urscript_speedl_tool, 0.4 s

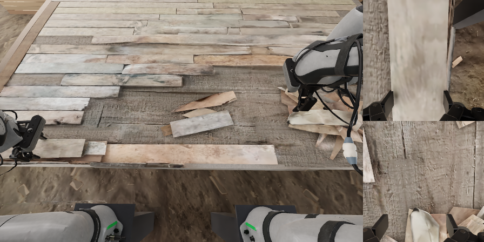R 451 553 375, 8 100 -1, 10 0 100, 90. L -576 658 211, -3 100 -4, 3 -4 -100, 76. Camera 706, 0 89 46, 100 0 0

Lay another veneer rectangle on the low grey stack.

speedl(in_tool([0.000, 0.000, 0.000, 0.00, 0.00, 0.00]), a=5) # right
rq_move(1) # right
speedl(in_tool([0.000, 0.000, 0.008, 0.00, 0.00, 0.00]), a=5) # left
rq_move(72) # left
